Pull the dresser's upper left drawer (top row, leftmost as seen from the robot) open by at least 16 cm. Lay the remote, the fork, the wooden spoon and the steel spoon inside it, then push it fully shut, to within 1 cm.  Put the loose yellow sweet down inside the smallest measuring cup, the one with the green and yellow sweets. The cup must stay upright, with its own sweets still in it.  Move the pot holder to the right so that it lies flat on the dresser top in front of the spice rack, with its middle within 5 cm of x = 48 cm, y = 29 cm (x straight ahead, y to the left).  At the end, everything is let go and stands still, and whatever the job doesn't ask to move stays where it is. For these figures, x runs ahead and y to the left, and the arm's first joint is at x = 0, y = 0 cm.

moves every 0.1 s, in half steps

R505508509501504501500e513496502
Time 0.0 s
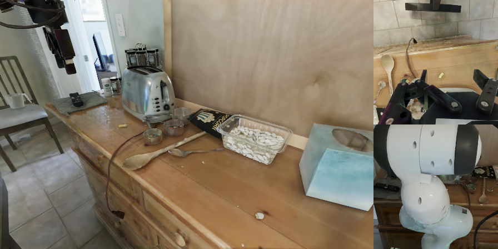C529 R415531378497600502432497573088e328449298

R519530529504514504500e544488511
R539564559505530509500e588476530
R557606587507546513500e634470558
R573650601501560513500e664472596
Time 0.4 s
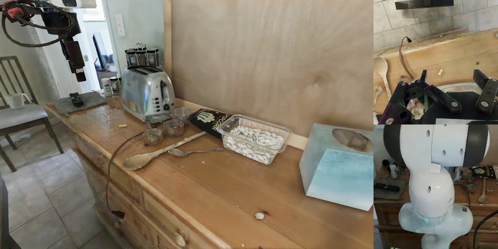C529 R419539386495600507444491582088e337447301

R583680600493568510500e670480634
R589692589486572502500e653496663
R593678569480568494500e622510674
R586646551479558487500e587520660
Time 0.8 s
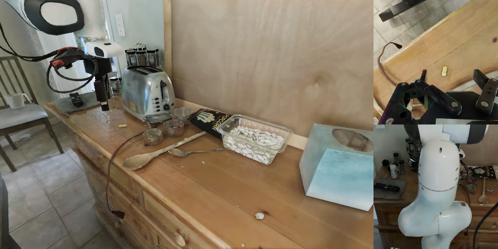C529 R429567398494600505475494597088e357445319

R570598533483542485500e554520619
R547550521490524490500e530516570
R529514514495512494500
R520492509499506496500
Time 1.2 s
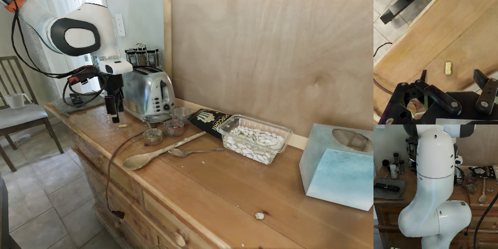C529 R435578401499600500488500599088e364447332

R514486503
R511488500
R507490499
R504492499
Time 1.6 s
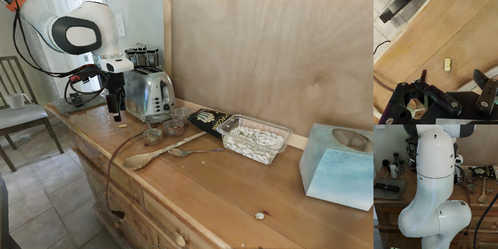C529 R437577401500600500489500599088e364447332

R500494500
R499496499
R497496497
R497498497
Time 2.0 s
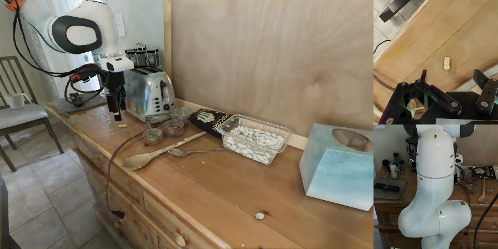C529 R437576401501600500489500599088e364447332

R497498497
R497498497
R497500497
R497500497
R497500497
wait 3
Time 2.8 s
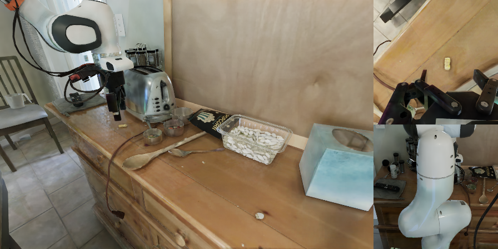C529 R437576401500600500489500599088e363447332

hold
R497512500500498500483
R497522500499496501483
R497536500499494501465
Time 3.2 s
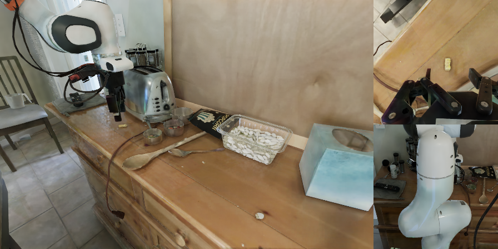C529 R436577401500600500489500599072e364447332

R497548503499492501475
R498554504500492500461
R501554510501492499468
R504546513504494499478
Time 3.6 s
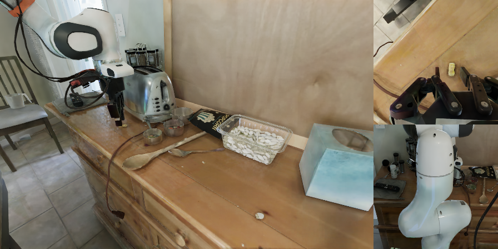C529 R436582399499600497487503599039e365448334

R502538514504494499488
R504530516506496500500
R504524516507496499500
R504522516507498499500
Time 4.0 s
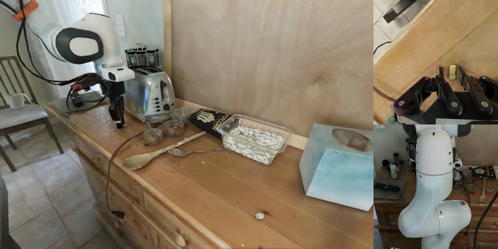C529 R436584399499600497486503599031e365449336

R505520514506498497500
R504520513504498499500
R504520513504498499500
R504518513504498499468
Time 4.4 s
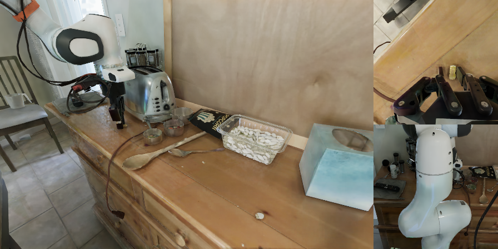C529 R436584400499600497486503599031e366449337

R502516514506498497468
R504516516506498497472
R502516511504498499482
R501516507503498500488
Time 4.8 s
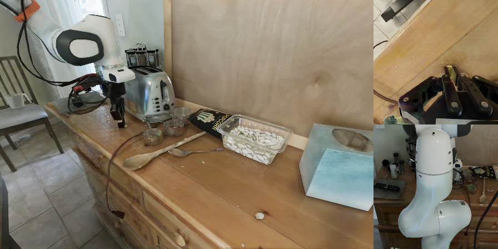C529 R436585400499600498486502599012e366449337

R501516507503498500488
R501516507503498500488
R501516507
R501516507
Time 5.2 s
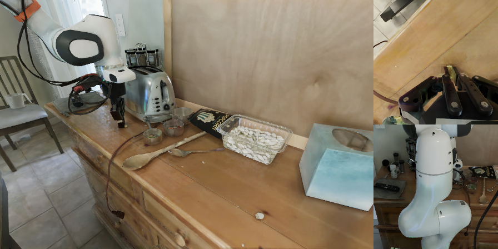C529 R436585400499600499485501599012e366449337

R501516507
R501516507
R501516507
R500500506
R500484506
R507444496
R515404486
R551406449
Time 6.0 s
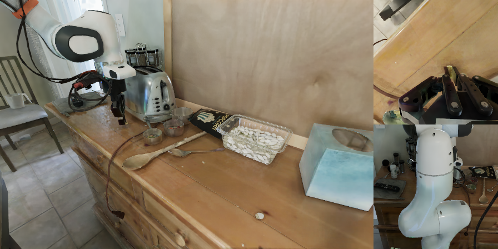C529 R437580401500600500484500599012e365448335

R586420411
R618452383
R636476376
R626490395494500503490
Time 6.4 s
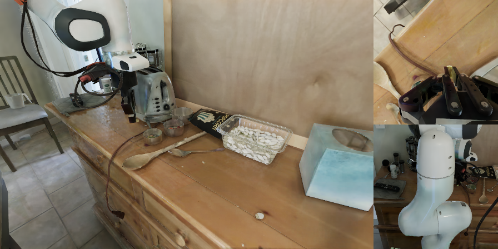C529 R454573386501600502485498599012e366447329

R617498420494500503490
R589504449494498503490
R569510468496498504490
R543516482494498505490
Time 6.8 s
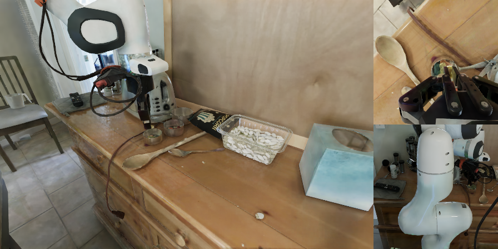C529 R467574378502600501485499599012e371449333

R527520488496500504490
R517520492496500504490
R513520493
R511518495
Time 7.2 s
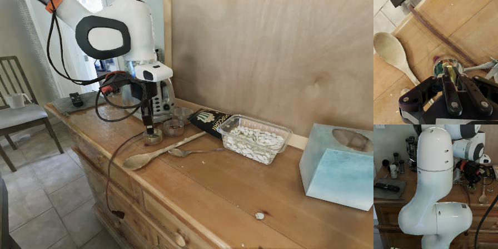C529 R468578377500600500485500599012e374451336

R513516496
R514512495
R516508496
R514504498
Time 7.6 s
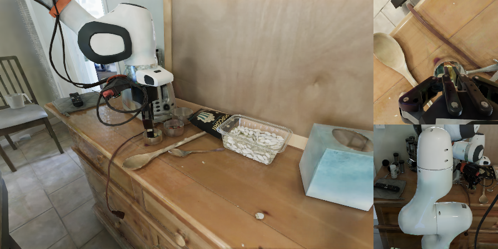C529 R468581377499600499485501599012e375452338

R514500498
R514498498
R514496498
R514496498500500500514
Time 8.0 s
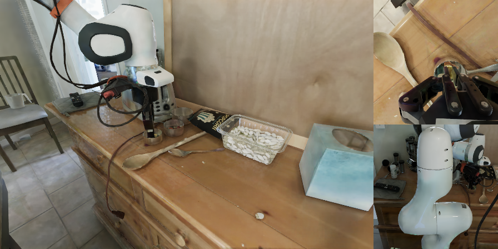C529 R468581377499600499485501599012e375452338

R511496498500500500513
R507498499500500500513
hold
hold
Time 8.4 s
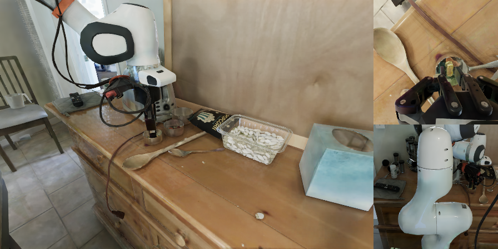C529 R470581376500600499485501599025e376452338

R497500503
hold
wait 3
R499480499
R497462500
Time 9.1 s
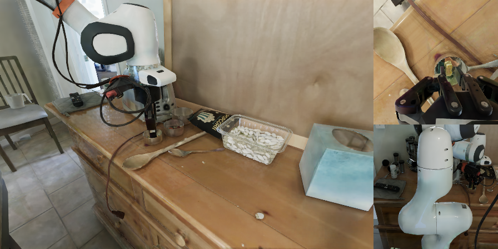C529 R470580377500600499484501599025e375452338

R470428503497498500500
R442398508493494496500
R386410519488488490507
R336434530483484485507
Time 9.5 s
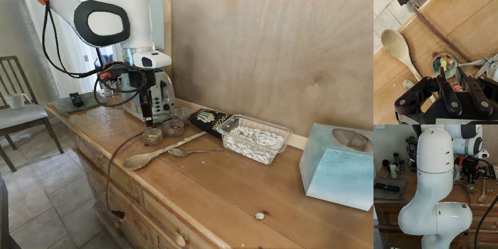C529 R465570379503600494480506598029e370449332

R299468535481480482509
R281490533481478482505
R283498528479478481508
R291498523481478480500
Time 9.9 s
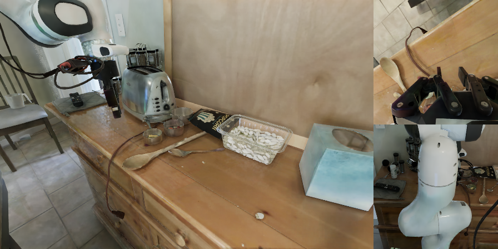C529 R436568388513598484469519593040e358445321

R298496519479478478508
R304494519479478478500
R310494519479476478508
R315496520480476475500
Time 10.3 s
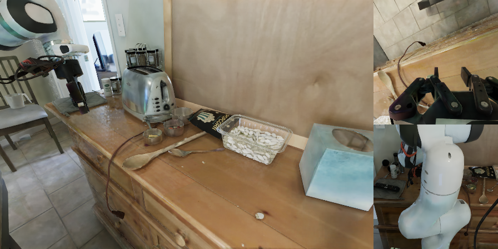C529 R406568394523594475460533586049e350444315

R327516514481466468507
R336536509484458460500
R381578491493442452505
R424614475502430446500
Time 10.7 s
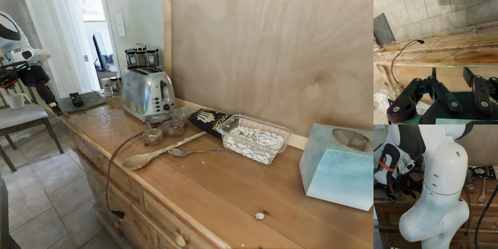C529 R383573397548585477449549571055e346444318

R480650467512424448500
R511674462517424451500
R539676472520438462500e537532674
R553676483522448474500e553556708
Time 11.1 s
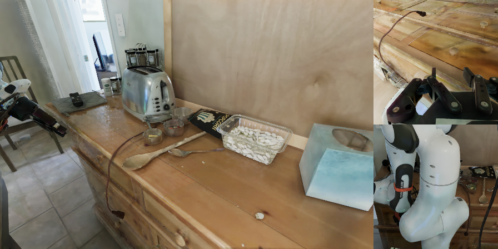C529 R386591394574567503443560556056e347446331

R555664495520460484500e557570707
R558652498519472491500e559582694
R545620496513484496500
R528588501507492499500
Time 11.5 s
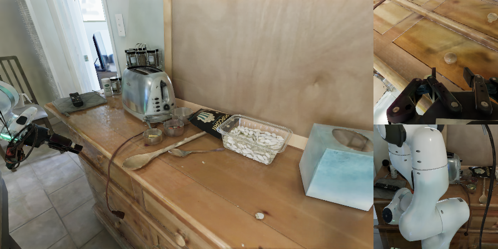C529 R395609393578560520440560553056e354454354

R511552503504494502500
R503526503
R499512499
R499504493
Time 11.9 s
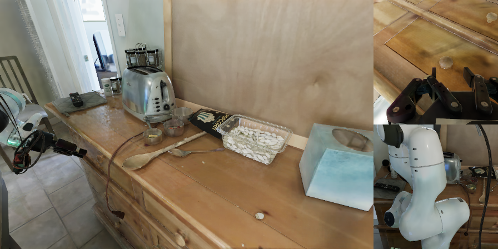C529 R396614395578559521440560553056e356459361

R499502490
R499502487
R498502486
R493502487
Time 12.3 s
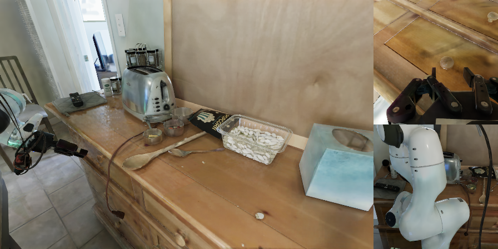C529 R397614394578559522439560552056e356459361

R492502491
R492500497
R493500501
R496498504
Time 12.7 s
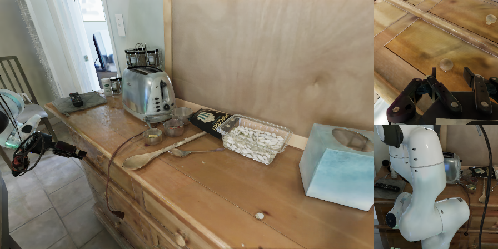C529 R396615393577560522439559552056e356459361

R497496503
R500496503
R501496501
hold
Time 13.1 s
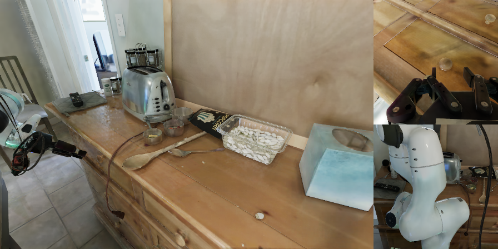C529 R396614394577560523438559552056e356458361

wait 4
R510506502
R520514506
R532524511
R541536514
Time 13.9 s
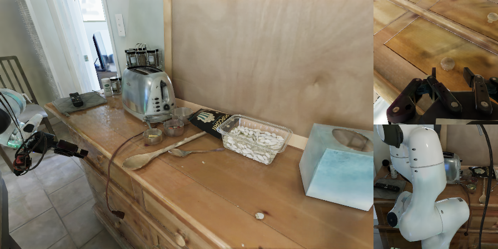C529 R398614394577560523438559552056e356459361

R546546517
R549556517
R545558516
R541556514
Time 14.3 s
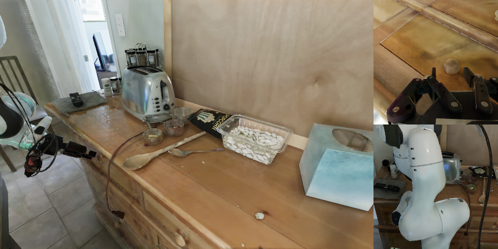C529 R405617396577559523438560551056e360462365

R531550512
R524544511
R517536509
R512532507
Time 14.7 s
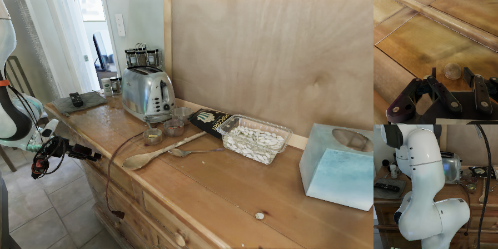C529 R408621397577559523439560551056e362464368

R508526506
R504524504
R504522504
R506522503
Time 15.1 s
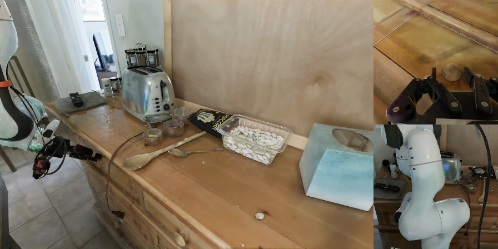C529 R408621397577559523439560551056e362465369

R504520502500502503460
R501516501500502503460
R499510501500502500460
R499504501500500500460
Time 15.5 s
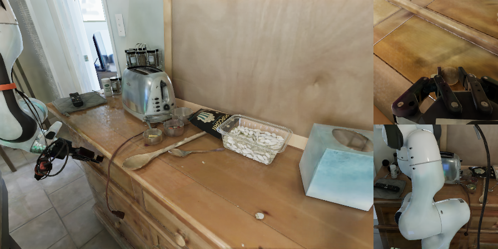C529 R408624397576561522438559552036e363467370

R501500499501502499464
R501500499501502499464
R501500499501502499464
hold
R495500491
R486500483500502500490
R470500465491510505490
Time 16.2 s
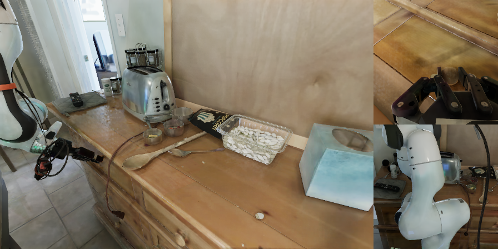C529 R408624397576561522438559552036e363467370

R455502446484516512490
R436502423474526522490
R422502406465532530490
R411502394458536537490
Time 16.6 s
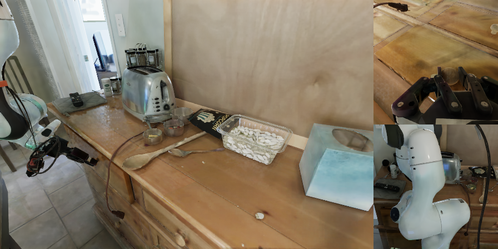C529 R403624391574567506441560554036e363465368

R407502387458536540490
R406502385461532540490
R406502385463528537490
R406502385471522530490
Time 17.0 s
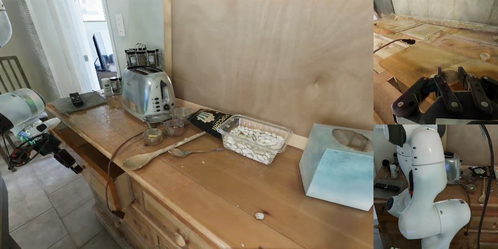C529 R393624380562576482441560554036e362461363

R406504385477516525490
R405504384482510519490
R403504382485508517490
R405504381488506514490
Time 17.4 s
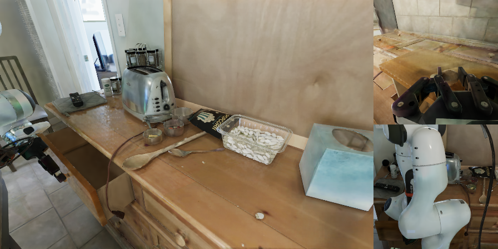C529 R384624369556578474441560553036e361459361

R405504381490506512490
R407504384491506511490
R410504387491506511490
R422504403493504510490
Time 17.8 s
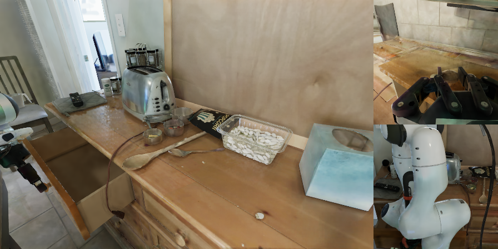C529 R375624359554579471440560553036e358458360

R436504417493504510490
R454504439494504508490
R466504455494502508490
R474504464496502507490
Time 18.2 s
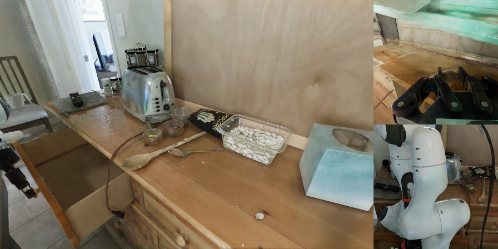C529 R370624353553579470440560553036e356457360

R477504467496502507490
R477504467496502507490
R477504467496502507490
R477504467496502507490
R477504467496502507490
R477502467496502507526
R476502468496502507526
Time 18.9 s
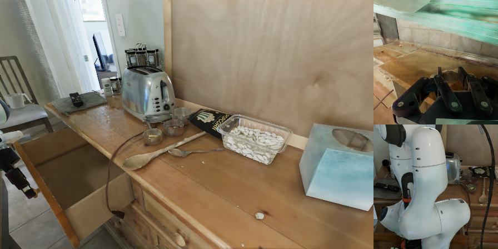C529 R370624353552580470439559553040e356457360

R476500468496502507526
R485494473494502503518
R486478494497500500509
R480466511
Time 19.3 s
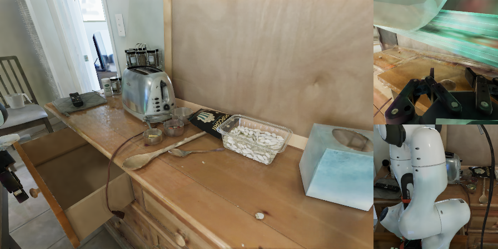C529 R366625349548581466439558554062e356457359

R455436540500498500500
R436410566503500500500
R418390591507508502500
R416376603508514500500
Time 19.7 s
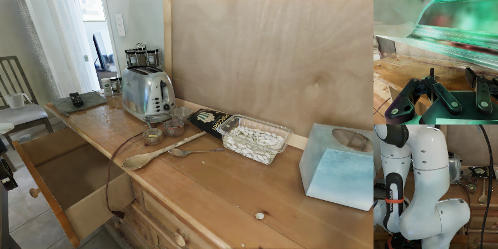C529 R352617358541583462441555558062e349452350

R424370609510522502500
R430368612513530505500
R451370620517542506500
R465370623520550509500
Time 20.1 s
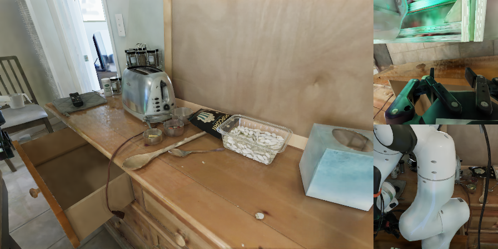C529 R340601377529588464452546574062e342446333

R475372628522558512505
R480372628524562513505
R489378631524568513505
R493384633525572512500
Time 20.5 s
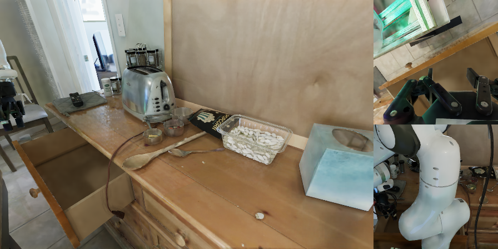C529 R337584400511596473477529593068e342445327

R506402637524580508500
R517418641521584505500
R538444643517588501500
R552468646514592500500
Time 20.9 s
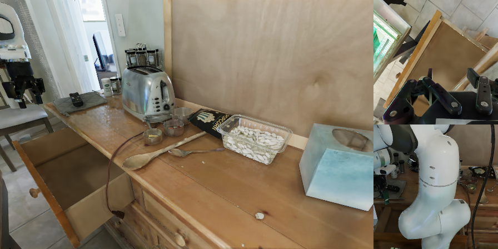C529 R343572423501599486518514597068e344445329

R562492651513594499500
R570506654511592498500
R566512644509584495500
R559512633509576495500
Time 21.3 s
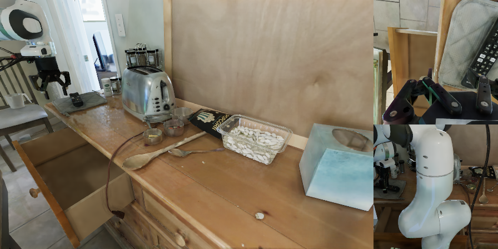C529 R355572444497600496561505579068e351449342

R543508613506562495500
R534504594506550495500
R519500570504536496500
R510496548502524496500
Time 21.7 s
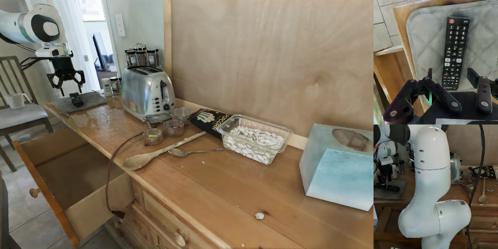C529 R362573458498600500579501561068e356453351

R499494528500514497500
R492494515497506497500
R489492505
R487492501
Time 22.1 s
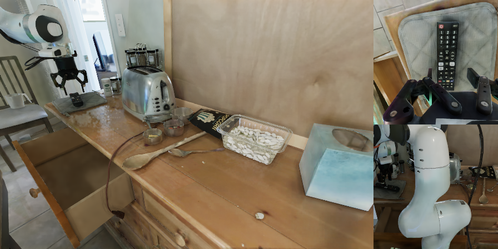C529 R363574460498600501582501557068e357454353

R487492498
R487492498
R489494497
R490496495
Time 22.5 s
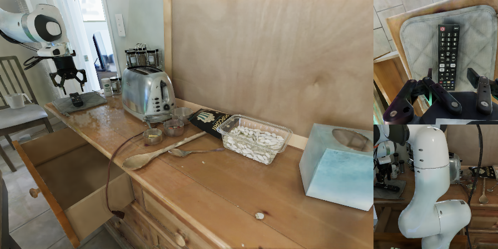C529 R362573461499600501582500557068e357454354

R496496496
R502498496
R503500497
hold
